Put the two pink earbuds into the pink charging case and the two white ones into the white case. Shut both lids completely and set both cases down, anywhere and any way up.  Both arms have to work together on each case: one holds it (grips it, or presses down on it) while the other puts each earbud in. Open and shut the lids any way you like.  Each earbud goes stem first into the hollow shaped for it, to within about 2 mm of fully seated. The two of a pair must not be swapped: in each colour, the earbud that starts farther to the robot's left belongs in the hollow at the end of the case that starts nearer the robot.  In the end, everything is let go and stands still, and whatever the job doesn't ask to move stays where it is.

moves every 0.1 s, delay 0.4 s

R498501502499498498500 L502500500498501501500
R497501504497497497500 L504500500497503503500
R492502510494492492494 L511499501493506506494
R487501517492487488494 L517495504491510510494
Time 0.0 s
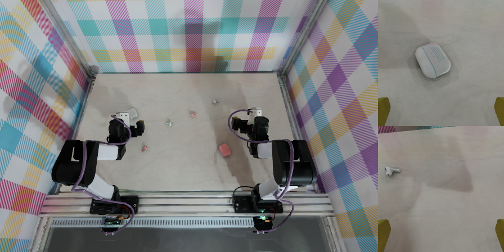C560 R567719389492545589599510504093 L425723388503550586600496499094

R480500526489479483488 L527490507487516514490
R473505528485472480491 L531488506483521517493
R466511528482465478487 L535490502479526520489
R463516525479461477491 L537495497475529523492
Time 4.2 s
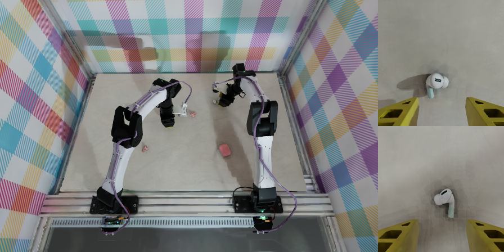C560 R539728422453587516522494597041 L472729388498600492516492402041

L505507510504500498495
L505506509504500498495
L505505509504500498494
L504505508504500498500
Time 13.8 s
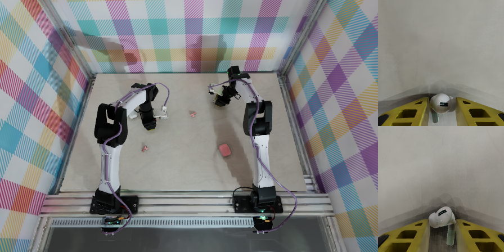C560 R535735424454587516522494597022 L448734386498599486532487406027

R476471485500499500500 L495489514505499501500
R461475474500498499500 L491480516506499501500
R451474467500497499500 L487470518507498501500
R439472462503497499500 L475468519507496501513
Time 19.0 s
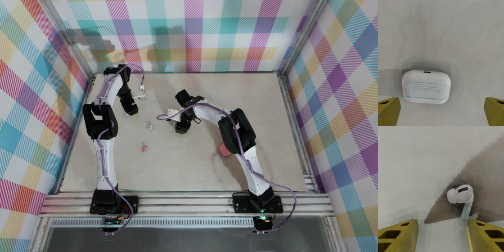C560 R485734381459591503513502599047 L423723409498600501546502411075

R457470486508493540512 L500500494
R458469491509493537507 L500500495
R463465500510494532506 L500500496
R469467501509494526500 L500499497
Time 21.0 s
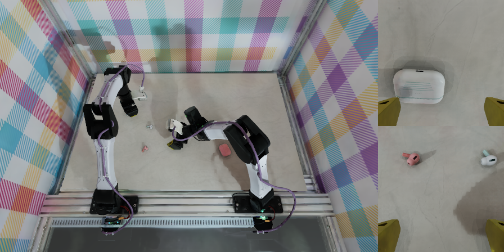C560 R472727366417555502505503600076 L423724407498600498545499411075

L500497501
L500498501
L500497501
L501498501
L501498501
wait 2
R501502500
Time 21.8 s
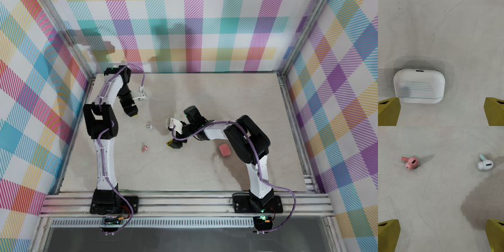C560 R471726367416554503505503600076 L423724407498600498545499411075

R501502500
R500502500500502498500 L500499501500496499500
R500502500500504498500 L499498501500493499500
R500503502500512496500 L499496502500485498500
R500503502500518495500 L499494502501476497500
R499505500501524496500 L498493502500463496500
R499507501501529497500 L498493502500454494500
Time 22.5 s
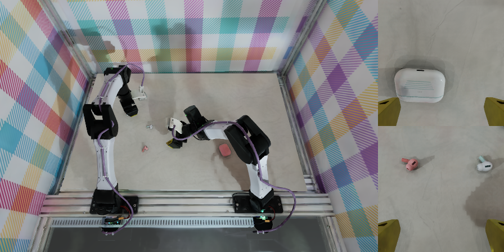C560 R471725367416554504506503600076 L423723407498600498545499411075

R500508506501532499500 L496491503499445493500
R501506510502533502500 L496492503499440492500
R503502513503527503500 L497492503498437491500
R505500513503522504500 L498496502497435490500
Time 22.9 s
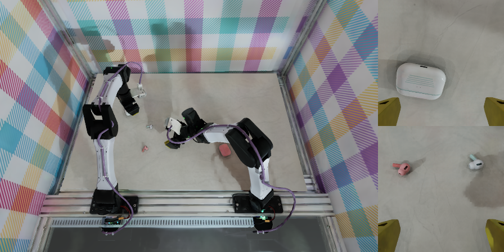C560 R470725366420558518523502597076 L422722408500600499566500425075

R505498512503515504500 L498495503496435490500
R504499508503510503500 L498495504496434490500
R503500504503506501500 L498495505495434490500
R503501501502504500500 L498496506495434489500
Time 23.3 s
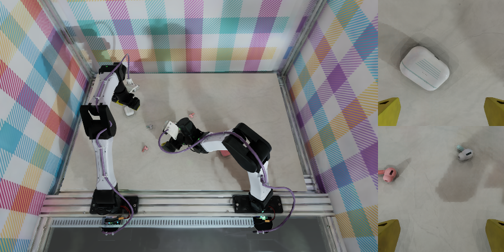C560 R469727367427558536545502589076 L421720408505600500595495471075

R502502500502503500500 L498497506494434489500
R502502499502502500500 L498498507494435489500
R502502499 L497500508493435489500
R501501500 L497502508493435489500
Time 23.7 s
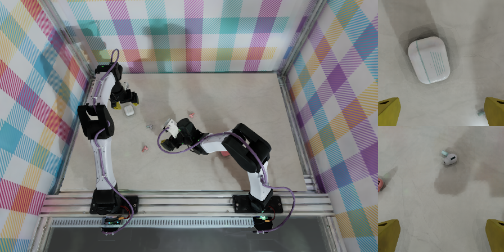C560 R470726369428557541551502586076 L420719408512599500595489530075

L497506509492435488500
L497509509492435488500
L496509511492438488500
L496509512492440488500
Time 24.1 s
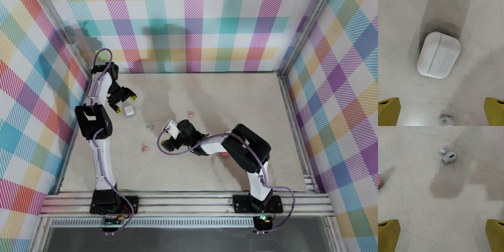C560 R471727369429556543553501585076 L419718408519598502560487579075

L497508513493448490500
L497508511494454491500
L498506510496465493500
L498505508497474494500
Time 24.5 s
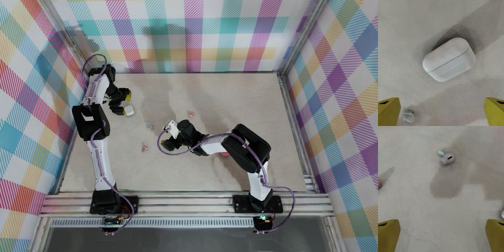C560 R470726369429556544553501585076 L419721409525597504507494600075

L498503508500483495500
L498503507500488496500
L498503505501492497500
L498502506501494498500
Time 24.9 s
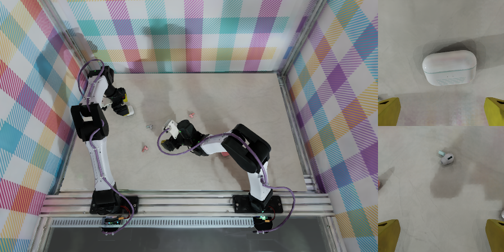C560 R470726369429556544553501585076 L419722410528596507472501596075

L498502505501495498500
L498502505501496498500
L498502504501496499500
L498503503
